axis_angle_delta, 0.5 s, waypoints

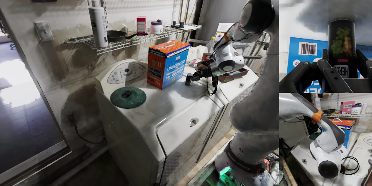R 513 -317 55, 74 35 -58, -43 90 -1, 42. Camera 6 534 562, 65 -49 -58, -59 -81 1

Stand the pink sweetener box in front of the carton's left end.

position: 0.0 0.2 -0.1; rotation: -0.28 0.96 0.00 1.1; gripper: 6.7
